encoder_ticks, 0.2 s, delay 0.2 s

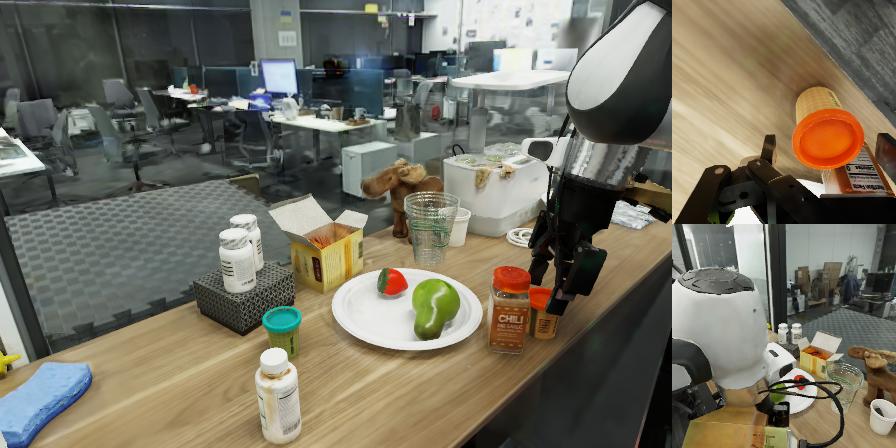R joints 116 -7 -136 -151 19 162 -76, 434 -127 57, 16 15 -97, -61 79 2, 71. Camera 289 432 376, 63 -68 -37, -74 -67 -4
3373,1964,499,329,2261,3886,1187,71

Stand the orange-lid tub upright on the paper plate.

3392,1940,477,313,2208,3938,1234,71
